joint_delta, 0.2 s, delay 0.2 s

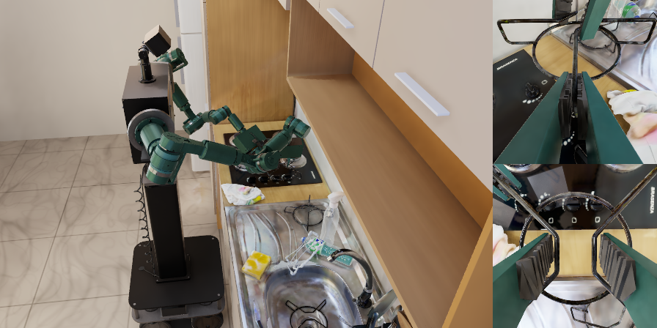R joints -27 88 51 -47 51 86 -46, 503 -15 151, 1 34 -94, 100 -1 0, 41. L joints 60 90 -44 -100 -5 70 -24, 438 48 141, 55 -57 -62, -71 -71 3, 5. Camera 124 -1615 1273, 11 82 -56, 99 -13 0

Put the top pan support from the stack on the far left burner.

R500501500500499500500522 L505502499500508495504495
